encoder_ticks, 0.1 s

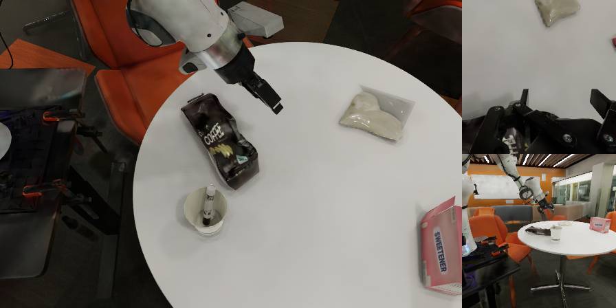R joints 31 29 -25 -121 49 179 111, 694 0 167, 56 -7 -83, 42 -84 35, 88. Camera 583 -430 723, 4 48 -88, 100 -6 1
2401,2373,1765,674,2606,4088,3307,88

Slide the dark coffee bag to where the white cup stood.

2407,2366,1758,669,2600,4072,3309,88
